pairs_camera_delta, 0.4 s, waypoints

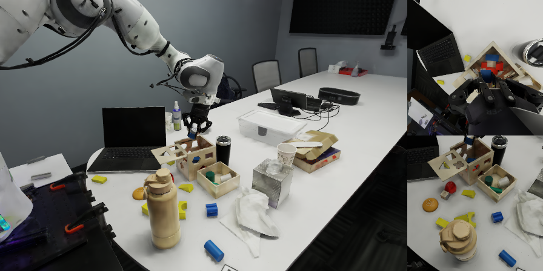R -49 -4 1012, -28 83 49, 93 37 -9, 29. Camera 630, -1 -90 -44

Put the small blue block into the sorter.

position x=-4 y=+52 z=+34 rotation rx=+0.1 ry=+0.1 rz=+0.1 grip=-29
